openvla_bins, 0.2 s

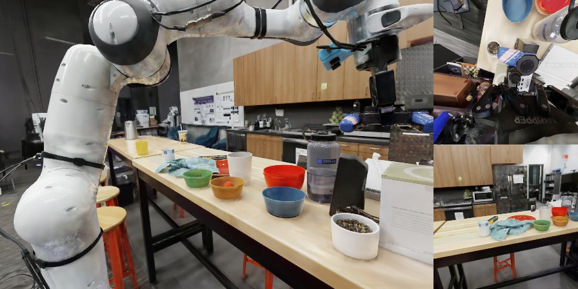R 356 -51 444, 17 98 7, 53 -15 83, 58. Camera 294, -6 -99 -16

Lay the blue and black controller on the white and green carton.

143 150 98 130 153 132 53
